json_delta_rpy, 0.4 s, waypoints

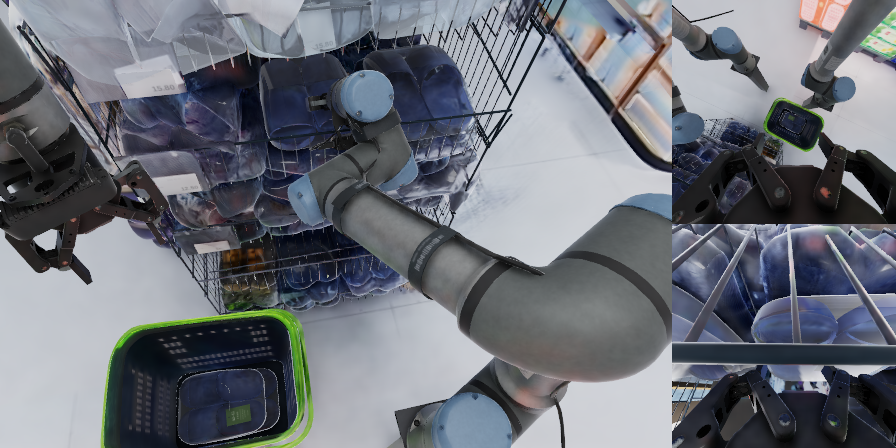R 678 -226 981, 73 1 -69, 0 100 0, 79. L 250 121 1181, -24 -11 -97, -40 92 0, 83. Camera -26 -76 1634, 51 -11 -85, -20 -98 0

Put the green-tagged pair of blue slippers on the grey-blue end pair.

{"right": {"position": {"x": -113.9, "y": -1.2, "z": 97.2}, "rotation": {"roll": -0.5, "pitch": -8.8, "yaw": 0.3}, "grip": 0.95}, "left": {"position": {"x": 0.1, "y": 0.0, "z": 0.0}}}
